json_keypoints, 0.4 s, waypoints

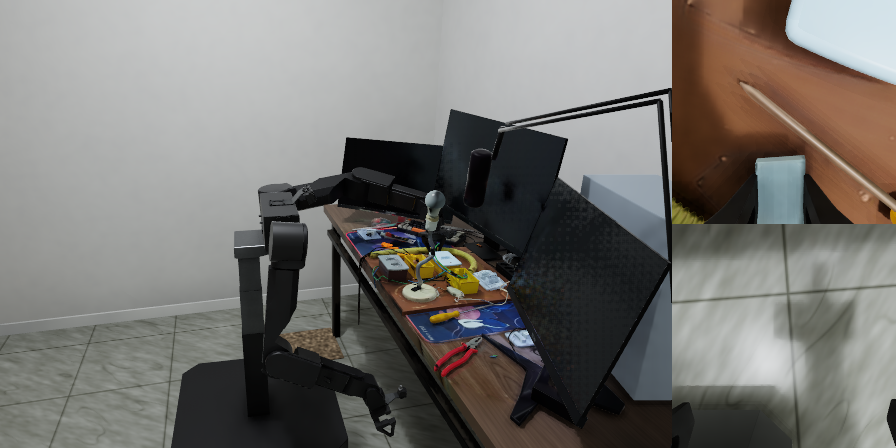R 421 -299 -398, 38 1 -92, 0 -100 -1, 99. L 712 90 32, 8 -20 -98, -94 -35 0, 22. Base. Camera 0 -1617 815, 17 92 -34, 98 -18 0
{"right": {"points": [374.9, -299.8, -287.2, 420.4, -239.4, -397.7, 420.8, -358.3, -398.6]}, "left": {"points": [703.0, 114.1, 148.9, 692.5, 82.7, 31.7, 732.1, 97.7, 31.8]}, "base": [0.0, 0.0, 0.000]}

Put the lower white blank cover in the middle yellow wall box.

{"right": {"points": [374.9, -299.7, -287.2, 420.4, -239.3, -397.7, 420.8, -358.3, -398.6]}, "left": {"points": [662.2, 86.4, 210.3, 649.0, 53.9, 94.1, 684.5, 61.7, 93.6]}, "base": [0.0, 0.2, 0.000]}
